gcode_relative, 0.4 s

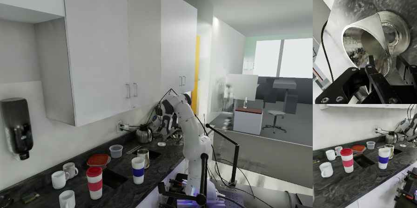R 290 -576 79, -40 -58 -71, 71 29 -64, 40. Camera -98 1135 817, 31 -92 -22, -95 -32 0

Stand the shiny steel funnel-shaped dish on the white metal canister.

G91 G1 X-2.2 Y-2.9 Z-4.2 A0.0 B0.0 C0.0 S36.4
